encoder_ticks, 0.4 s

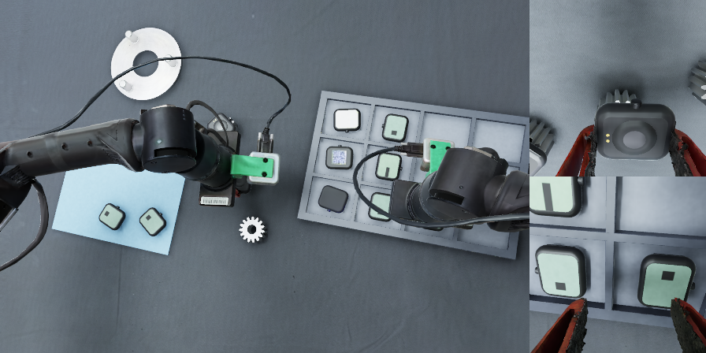R joints 19 125 -62 -17 -74 73, 362 -278 54, -2 12 -99, -15 -98 -11, 48. L joints -24 172 -91 15 82 12, 419 -1 68, -4 -9 -99, -100 7 4, 43. Camera 298 -215 852, 15 21 -97, 0 -98 -21
2267,3472,1340,1854,1205,2883,48,1772,4003,1016,2219,2978,2183,43

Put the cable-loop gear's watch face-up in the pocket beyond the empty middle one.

2310,3470,1224,2205,1432,2585,54,1750,3852,998,1900,2705,2491,29
